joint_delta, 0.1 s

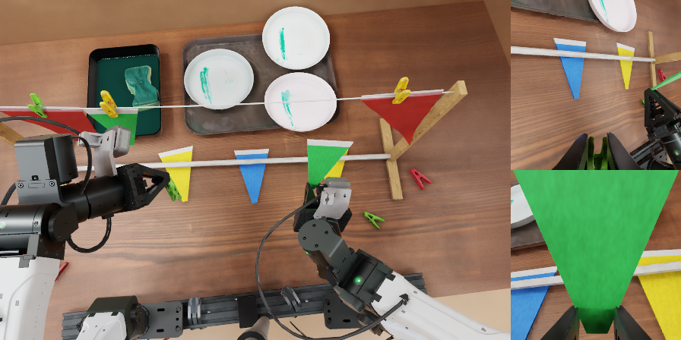R joints 48 51 10 8 41 33, 247 -138 125, 91 3 -41, -4 -99 -16, 21. L joints 0 59 60 -59 38 -15, 240 148 261, 41 -63 -66, -8 -75 66, 12. Camera 50 -6 853, 32 -2 -95, -5 -100 0

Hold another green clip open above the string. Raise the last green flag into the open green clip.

R478547489610537406490 L414550552565542560488
